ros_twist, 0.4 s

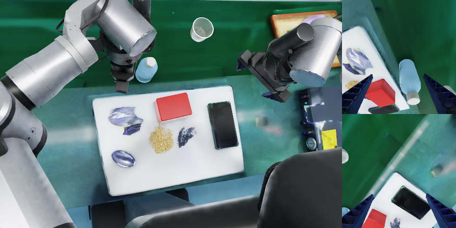R 340 -275 135, 11 -14 -98, -77 -64 0, 103. L 410 72 92, 0 -12 -99, 95 -30 4, 102. Camera 168 185 850, 13 -27 -95, -13 -96 26

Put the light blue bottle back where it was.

right_twist: {linear: {x: 0.000, y: 0.000, z: 0.000}, angular: {x: 0.00, y: 0.00, z: 0.00}}
right_gripper: {position: 0.103}
left_twist: {linear: {x: -0.049, y: 0.171, z: 0.076}, angular: {x: 0.48, y: -0.23, z: -1.00}}
left_gripper: {position: 0.103}
